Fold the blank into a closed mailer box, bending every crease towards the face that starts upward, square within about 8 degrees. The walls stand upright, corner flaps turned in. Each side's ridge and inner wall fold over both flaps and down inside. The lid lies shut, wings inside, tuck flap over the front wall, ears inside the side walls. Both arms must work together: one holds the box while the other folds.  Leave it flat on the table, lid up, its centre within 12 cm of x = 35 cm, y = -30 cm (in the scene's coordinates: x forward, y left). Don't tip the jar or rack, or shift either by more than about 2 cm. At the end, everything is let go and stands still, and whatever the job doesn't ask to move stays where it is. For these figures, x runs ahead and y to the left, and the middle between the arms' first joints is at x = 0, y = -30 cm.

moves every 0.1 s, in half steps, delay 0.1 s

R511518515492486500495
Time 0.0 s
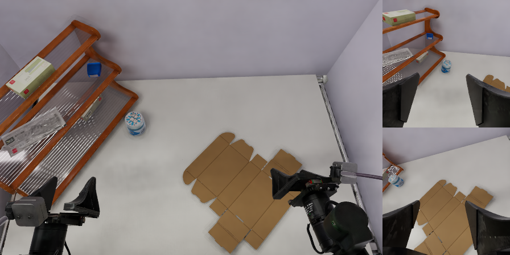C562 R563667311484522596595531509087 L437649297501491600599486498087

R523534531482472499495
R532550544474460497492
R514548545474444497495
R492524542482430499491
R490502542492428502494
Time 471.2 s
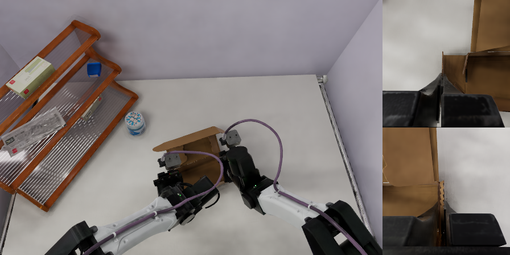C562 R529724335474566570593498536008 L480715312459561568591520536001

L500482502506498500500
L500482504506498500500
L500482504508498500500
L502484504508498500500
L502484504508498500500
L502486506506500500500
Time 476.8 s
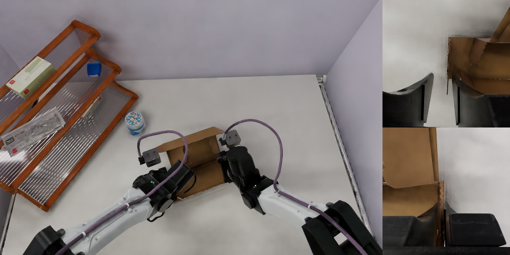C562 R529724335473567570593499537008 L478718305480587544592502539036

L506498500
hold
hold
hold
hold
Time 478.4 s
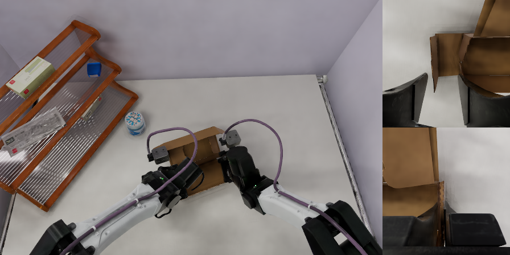C562 R529724335473567570593499537008 L483718306482588543593502535058

L508498504504494500505
L508498502504494500508
L506498504504494500505
L504498504504494502500
L502498504504494502500
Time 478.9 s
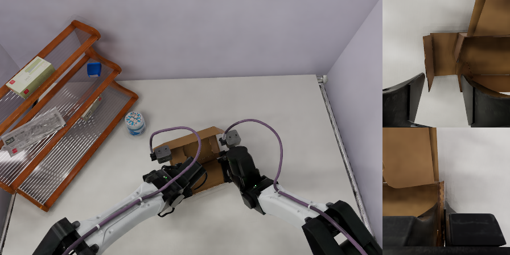C562 R529724335473566570593499537008 L485718307482589543593502535068

L500498504504494502500
L496498502504494502500
L488496499504494500492
L482496495504496502492
L474494491504498502484
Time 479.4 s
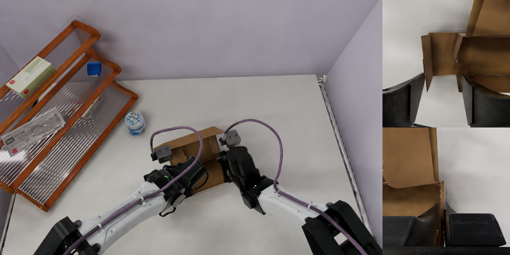C562 R529724335473566570593499537008 L486718307481589543593502536063

L469494487502498502490
L480492465506498502500
L498484452512498503500
L502482460514498501500
L508484458514498501505
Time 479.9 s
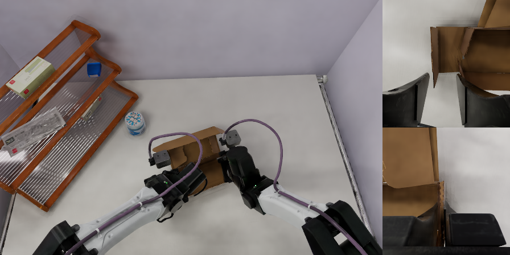C562 R529724335473566570593499537008 L485718302480588543593504536051

L500488464512494503505
L494490466512492503500
L491490468510494502500
L495490478510494502515
L494490492512494503515
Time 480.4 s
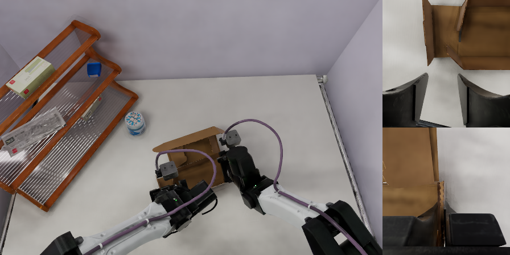C562 R529724335473566570593499537008 L489718296480586548593502535057

L496490500512494505511
L500492504512496505500
L504494506512496505500
L506494508510496504500
L504496508508496504500
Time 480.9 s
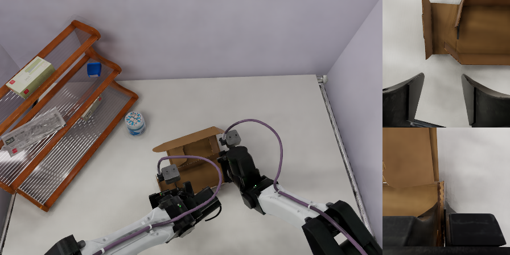C562 R529724335473566570593499537008 L491717295479583551593501537070

L498496508506496504500
L494498506504498504500
L492498504
L494498504
L494498504
L494498504
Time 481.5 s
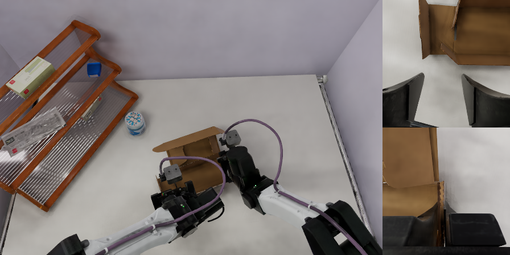C562 R529724335473566570593499537008 L491717296478582553593501537070

L496498502
hold
hold
hold
hold
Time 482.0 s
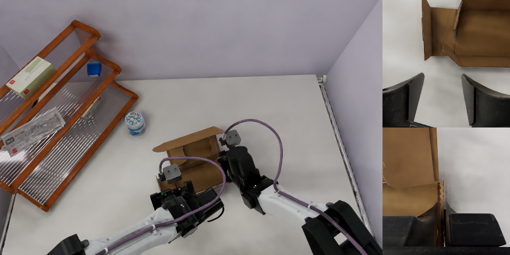C562 R529724335473566570593499537008 L491717296476581553593502538070

hold
L486500499498500498484
L472500497494500498484
L458500494492500496473
L446500490488502495483
L450500506486504491486
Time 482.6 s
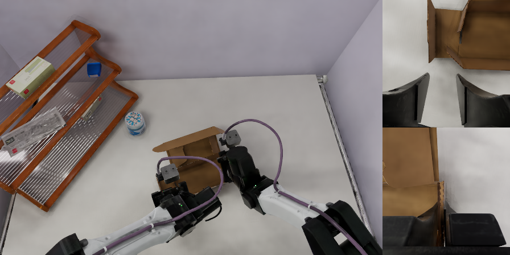C562 R529724335473566570593499537008 L487717296474582552592504539045

L465500524486506489500
L472506539485506487500
L476512541483508487500
L493518532485510487500
L511522523486512489500
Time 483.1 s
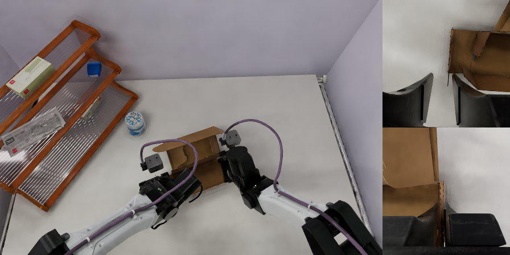C562 R529724335473566570593499537008 L478717302475585546591505542037

L525524515488512489508
L529524515489510487508
L529520517493508488506
L527520519494506490500
L525518521496506490500
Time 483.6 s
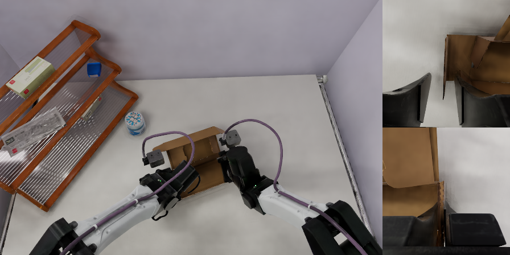C562 R529724335473566570593499537008 L479722305477588541592506539044

L523518523498506490500
L523514521498506490493
L523508519498506490493
L523500515498504490494
L520494509498504490500
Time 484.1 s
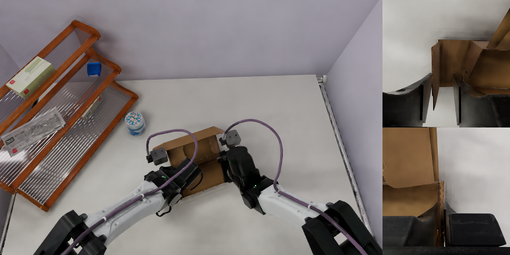C562 R529724335473566570593499537008 L481724308477588541592506539038

L516490507498504492500
L512490503496504492500
L510488500496504494500
L508488498494504494500
L508488496494504494495
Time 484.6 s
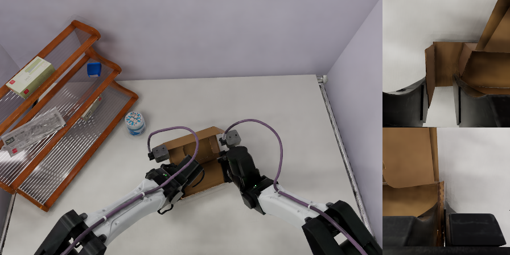C562 R529724335473566570593499537008 L483723310478588542592504539037

L508488496494504494495
L510488496494504494494
L510488496494504494500
L512486497496504494500
L512488497496504494500
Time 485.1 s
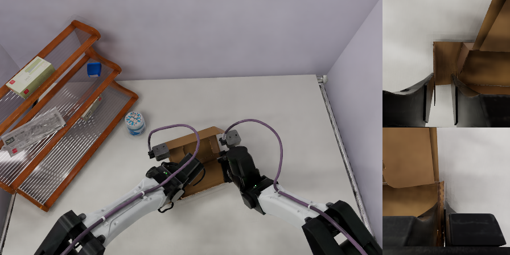C562 R529724335473566570593499537008 L483721310478588542592504539031

L512488497496504494495
L512488497496504494495
L512488499496504494493
L514488499496504492500
L516488501496504492492
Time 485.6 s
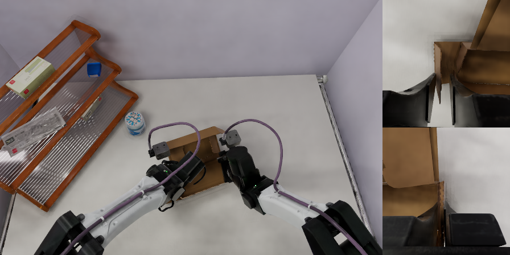C562 R529724335473566570593498537008 L483719310478588542592505539026

L520488501496504492494
L518490501496504492500
L516496499496504492500
L514502495494504494500
L512504495494504494500
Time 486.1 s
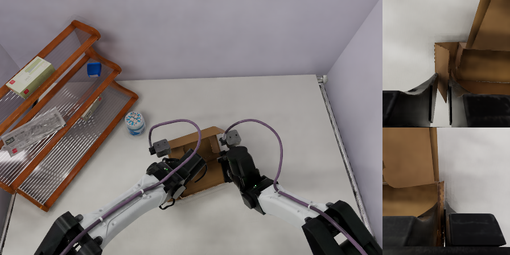C562 R529724335474566570593498536008 L484717311478588542592504539018

L512504495494504494500
L512504495494504494500
L512504495496504494500
L510504496496502494500
L508504496
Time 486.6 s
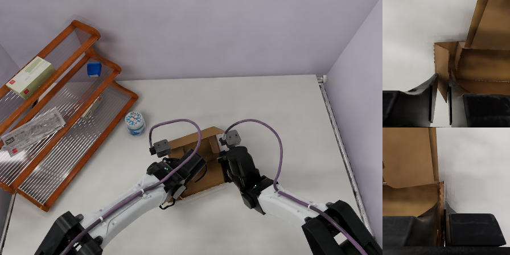C562 R529724335474567570593498537008 L485717311479589541592504539018

L508502498
L506502500
L506502500
L506502500
L504502500
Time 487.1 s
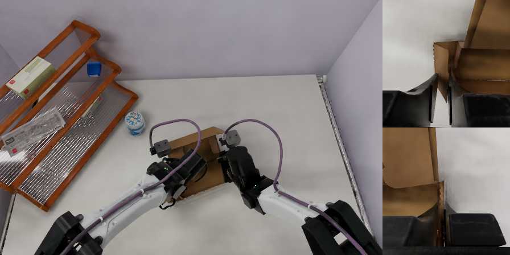C562 R529724335474567570593498537008 L485717310480589541592504538018

L504502500
L504502500
L504502500
L504500500
L504500500
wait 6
L504498502
L506496502
L508492504
L510490504
L512488507
L512488505
L510490504
L508492504
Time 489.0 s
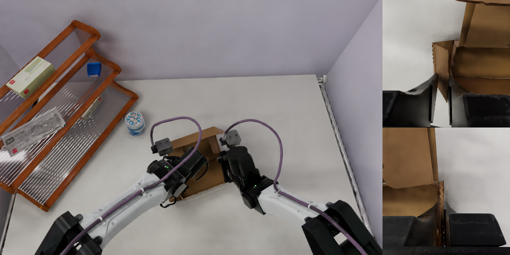C562 R530724335474567570593498536008 L487715311482590541593501537018

L506492504
L504494502500500506500
L500496500500498508500
L492498498500498510500
L490498498497498512500
